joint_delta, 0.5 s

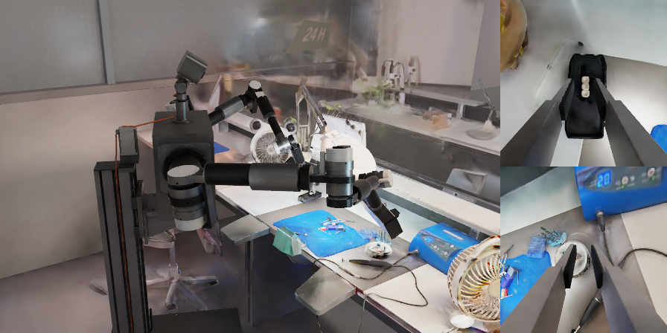R joints 6 64 -15 -80 79 44 54, 734 -183 106, 52 33 -79, 21 -94 -25, 16. L joints -19 58 39 -115 -66 72 -122, 614 359 43, 38 28 -88, 57 -82 -1, 22. Torso joints 492. Base. Camera 55 -1515 861, 14 93 -34, 99 -15 0

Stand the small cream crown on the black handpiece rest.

R500500500500500500500501 L482516460484475542466499 B500500500
